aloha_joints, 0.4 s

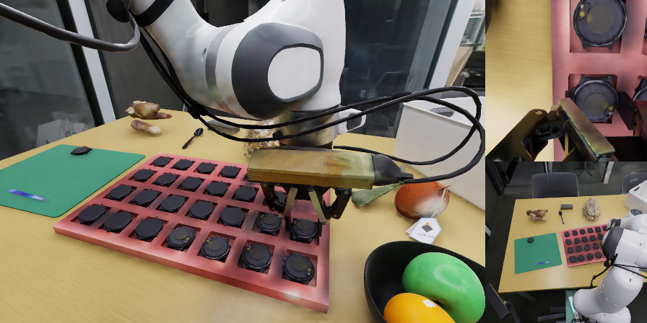R joints -22 14 -7 -127 -4 146 -35, 486 -288 31, 2 -8 -100, -16 98 -9, 46. Camera 156 -345 330, 78 41 -47, 46 -89 -2
[-0.392, 0.246, -0.129, -2.224, -0.078, 2.546, -0.619, 0.55]

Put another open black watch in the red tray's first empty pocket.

[-0.414, 0.279, -0.125, -2.170, 0.021, 2.476, -0.720, 0.07]
